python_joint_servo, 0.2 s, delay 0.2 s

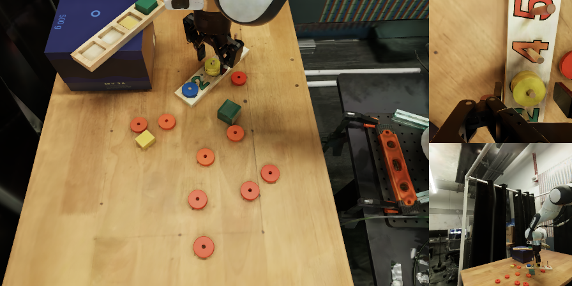R joints 1 20 -15 -118 9 137 -74, 575 -133 34, 0 0 -100, -81 58 0, 59. Camera 545 335 554, 2 -45 -89, -100 -6 0
arm.servo_j([0.019, 0.354, -0.257, -2.059, 0.149, 2.395, -1.294])
arm.gripper.move(0.059)

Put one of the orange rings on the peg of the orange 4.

arm.servo_j([0.024, 0.351, -0.260, -2.055, 0.137, 2.386, -1.283])
arm.gripper.move(0.062)
